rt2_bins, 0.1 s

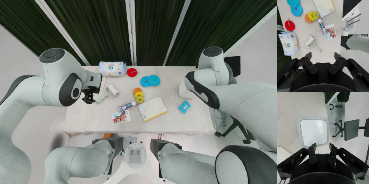R 459 -429 226, -5 -36 -93, -13 -92 37, 50. L 332 252 313, 1 0 -100, -100 0 -1, 85. Camera 129 -9 889, 36 2 -93, 5 -100 0

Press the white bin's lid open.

0 129 128 128 128 127 129 105 128 128 128 128 128 128 0
